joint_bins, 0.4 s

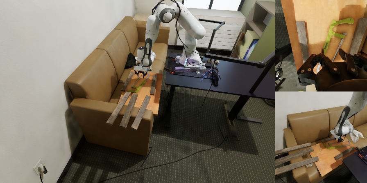R joints 24 49 -1 -130 31 179 78, 441 131 188, 1 0 -100, 100 5 1, 56. Camera 151 1418 1197, 18 -71 -68, -97 -25 0

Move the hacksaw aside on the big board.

120 152 136 144 142 139 144 145
